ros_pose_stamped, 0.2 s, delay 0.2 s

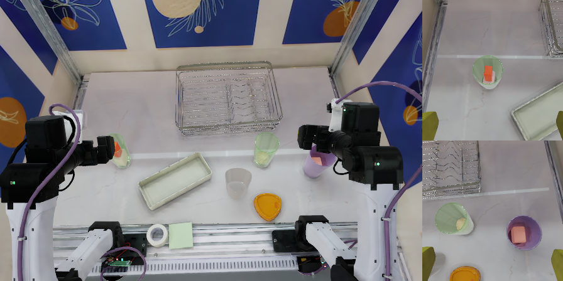R 211 -315 330, 69 -4 -73, -8 -100 -2, 93. L 199 306 339, 70 2 -71, 2 -100 0, 93. Camera -169 -18 968, 50 0 -86, -2 -100 -2
right_pose: {position: {x: 0.2108, y: -0.3152, z: 0.3301}, orientation: {x: 0.929, y: -0.040, z: 0.369, w: 0.003}}
right_gripper: {position: 0.0930}
left_pose: {position: {x: 0.1995, y: 0.3059, z: 0.3388}, orientation: {x: -0.924, y: -0.009, z: -0.381, w: 0.005}}
left_gripper: {position: 0.0930}

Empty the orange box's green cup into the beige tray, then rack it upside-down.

right_pose: {position: {x: 0.1889, y: -0.3096, z: 0.3402}, orientation: {x: 0.940, y: -0.012, z: 0.342, w: 0.002}}
left_pose: {position: {x: 0.1900, y: 0.3035, z: 0.3404}, orientation: {x: -0.940, y: 0.004, z: -0.342, w: -0.006}}
